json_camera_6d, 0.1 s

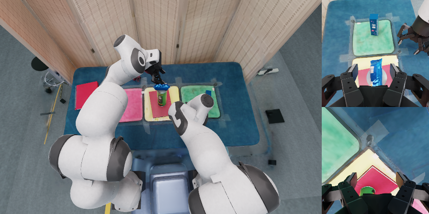R 139 49 1026, -22 24 95, -62 72 -32, 72. L 11 -171 904, 56 31 77, -2 93 -36, 60. Camera 1120, 0 -40 -92
{"right": {"position": [0.139, 0.049, 1.026], "rotation": [0.755, 0.656, 0.009, -0.619, 0.716, -0.322], "gripper": 0.072}, "left": {"position": [0.011, -0.171, 0.904], "rotation": [0.830, -0.185, -0.527, -0.024, 0.931, -0.364], "gripper": 0.060}}

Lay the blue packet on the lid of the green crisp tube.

{"right": {"position": [0.139, 0.049, 1.026], "rotation": [0.755, 0.656, 0.009, -0.619, 0.716, -0.323], "gripper": 0.072}, "left": {"position": [0.005, -0.167, 0.906], "rotation": [0.847, -0.188, -0.497, -0.026, 0.920, -0.392], "gripper": 0.060}}
